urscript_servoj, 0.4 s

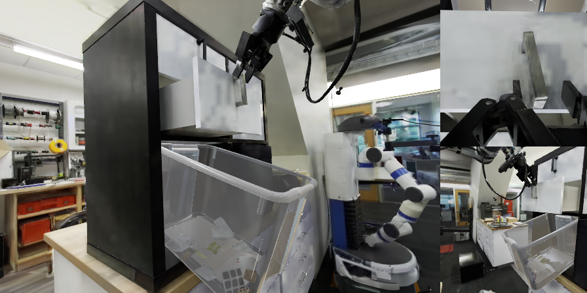R joints -18 -15 19 -106 4 132 1, 630 36 552, 65 -1 -76, 2 100 1, 48. Camera 376 521 337, 57 -82 4, -82 -57 -5
servoj([-0.3162, -0.2670, 0.3322, -1.8547, 0.0758, 2.3124, 0.0234])
rq_move(116)

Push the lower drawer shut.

servoj([-0.3125, -0.3141, 0.3263, -1.9997, 0.0975, 2.5094, 0.0034])
rq_move(117)
